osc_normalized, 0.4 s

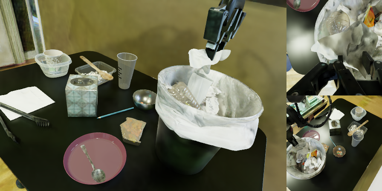R 525 -380 381, -3 0 -100, 100 -8 -3, 38. Camera 125 -480 493, 70 46 -55, 62 -77 15

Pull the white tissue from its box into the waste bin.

[0.187, -0.033, -0.280, 0.002, 0.001, 0.011, 1.00]
